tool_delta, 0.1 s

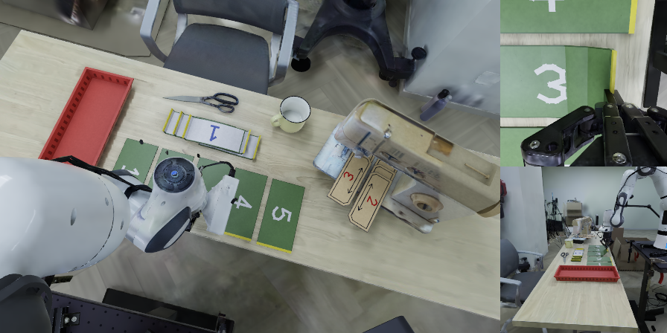R -95 852 163, 1 100 0, -26 1 -97, 4. Camera 910, 6 94 33, 100 -6 0

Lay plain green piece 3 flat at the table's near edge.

R499506515500499500497
